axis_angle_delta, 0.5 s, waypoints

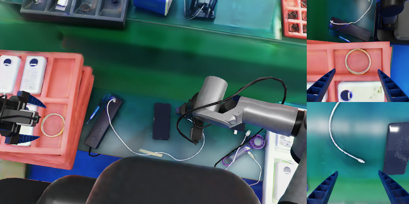R 321 -139 80, 0 0 -100, -4 100 0, 87. L 197 388 247, 3 -34 -94, -100 -3 -2, 95. Camera 142 -3 948, 24 3 -97, 14 -99 0

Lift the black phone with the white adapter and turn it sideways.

right position: 4.2 -20.4 0.8; rotation: -0.02 0.02 -1.00 6.7; gripper: 8.8
left position: 0.0 0.0 0.0; gripper: 9.6
